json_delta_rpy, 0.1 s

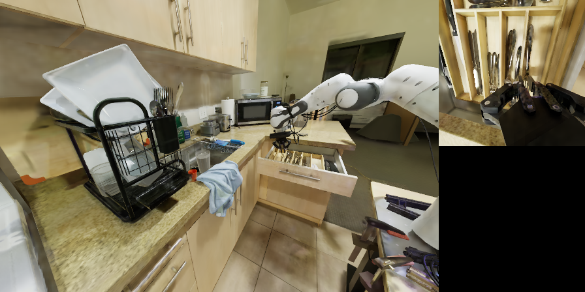R 616 -378 -73, -22 -7 -97, 95 20 -23, 18. Camera 327 672 382, 63 -69 -36, -75 -66 -5

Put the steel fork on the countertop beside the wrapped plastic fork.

{"arm": {"position": {"x": 0.7, "y": 1.5, "z": -2.4}, "rotation": {"roll": -0.1, "pitch": 0.1, "yaw": -0.6}}}
